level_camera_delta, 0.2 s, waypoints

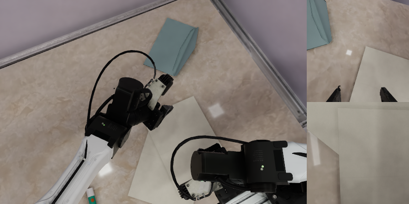R 157 686 62, -17 99 2, -45 -10 89, 82. L 38 688 263, 64 61 46, 66 -14 -74, 49. Camera 766, 1 93 36, 100 -1 0

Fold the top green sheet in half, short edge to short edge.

R499508496499497500499 L507506500503503498499
